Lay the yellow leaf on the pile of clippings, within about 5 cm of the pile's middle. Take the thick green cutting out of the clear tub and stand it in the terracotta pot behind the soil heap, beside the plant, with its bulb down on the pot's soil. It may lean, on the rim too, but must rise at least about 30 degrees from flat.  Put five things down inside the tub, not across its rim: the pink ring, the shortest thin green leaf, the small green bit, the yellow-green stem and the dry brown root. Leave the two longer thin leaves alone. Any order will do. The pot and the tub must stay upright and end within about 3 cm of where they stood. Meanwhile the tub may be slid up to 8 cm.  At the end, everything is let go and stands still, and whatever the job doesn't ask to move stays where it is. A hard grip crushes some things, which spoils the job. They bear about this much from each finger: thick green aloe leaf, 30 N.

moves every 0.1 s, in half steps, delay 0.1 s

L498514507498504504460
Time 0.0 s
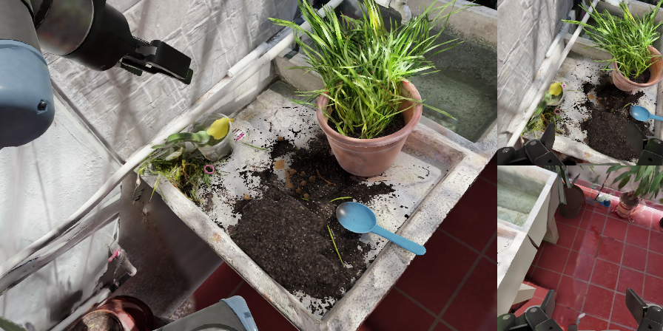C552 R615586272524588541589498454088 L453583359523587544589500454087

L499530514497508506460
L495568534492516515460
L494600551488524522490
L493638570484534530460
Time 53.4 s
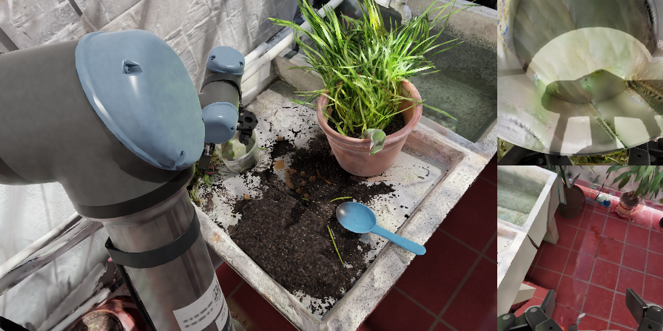C552 R615586272524588541589498454088 L431684397456590497494494400066

L490502495512524492500
L488502492516532491500
L486502491519536488500
L486500491521540487500
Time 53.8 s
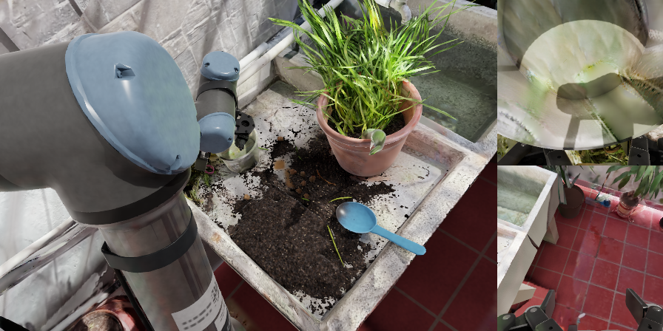C552 R615586272524588541589498454088 L429684397459591507483500401066

L486490488522538486500
L488480484522534483500
L497468481524528481500
L504460480522524480500
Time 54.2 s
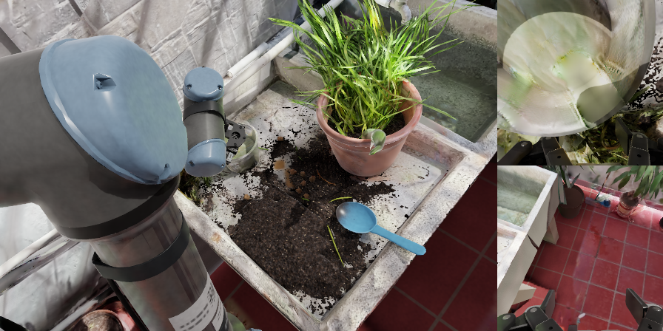C552 R615586272524588541589498454088 L428682396467592521469510405066

L511448479525522474500
L517440477528522472500
L522436480524538476500
L526434482521552481500
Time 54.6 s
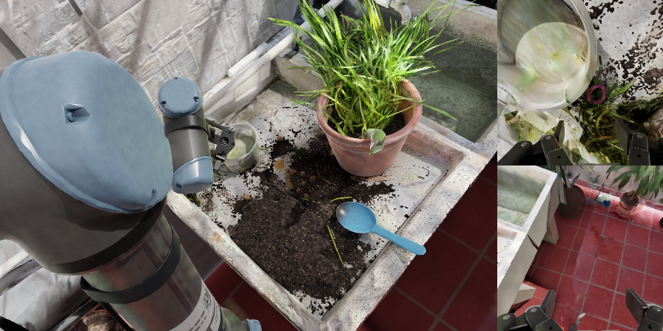C552 R615586272524588541589498454088 L429675394479592534462524411066

L526444484510574496500
L525452489502588509500
L525462491498600518500
L523468493493606525500
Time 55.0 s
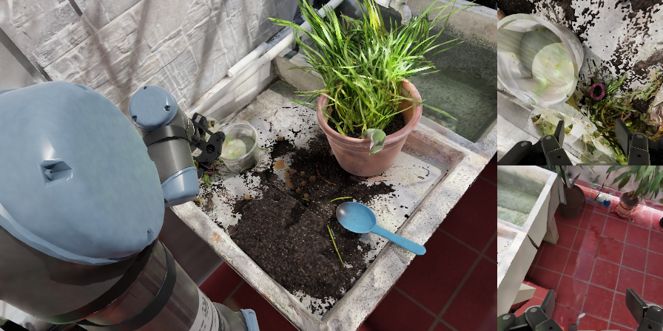C552 R615586272524588541589498454088 L432668392492591542437528427066

L522472494492604526500
L521476497492600526500
L517480498493582522500
L514484498493566517500
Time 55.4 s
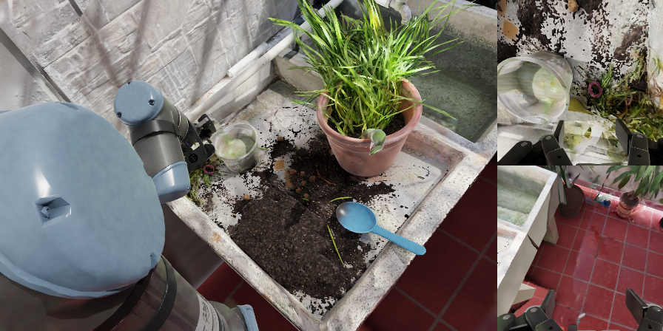C552 R615586272524588541589498454088 L434665392500592540410518460066

L510490499497544511500
L507494499497526506500
L504498499500514503500
L501500499499506501500
